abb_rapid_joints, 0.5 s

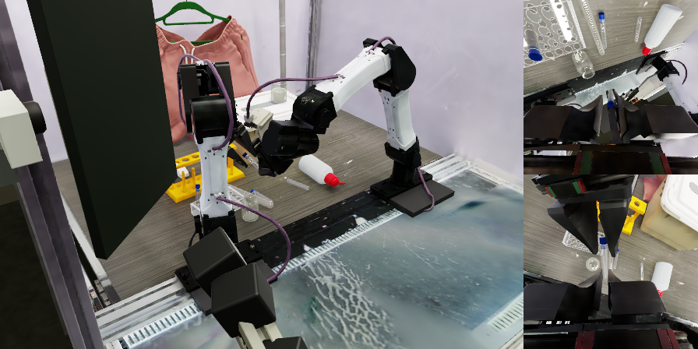R joints 90 112 90 -50 56 53, 117 107 150, 83 19 -53, 35 -91 22, 11. L joints -23 84 67 -72 32 -27, 160 127 167, -20 -49 -85, 12 -87 48, 31. Camera -684 659 723, 71 -48 -52, -57 -82 0
T_ROB_R: MoveAbsJ [90.3,112.3,90.2,-49.8,56.5,53.0], vmax, fine, tool0;
T_ROB_R: g_MoveTo 11.4;
T_ROB_L: MoveAbsJ [-22.5,84.1,67.2,-72.3,32.0,-26.8], vmax, fine, tool0;
T_ROB_L: g_MoveTo 31.0;

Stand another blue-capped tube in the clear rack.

T_ROB_R: MoveAbsJ [90.3,112.3,90.2,-49.8,56.3,53.0], vmax, fine, tool0;
T_ROB_R: g_MoveTo 0.2;
T_ROB_L: MoveAbsJ [-22.8,83.7,66.9,-71.9,32.1,-26.9], vmax, fine, tool0;
T_ROB_L: g_MoveTo 15.0;
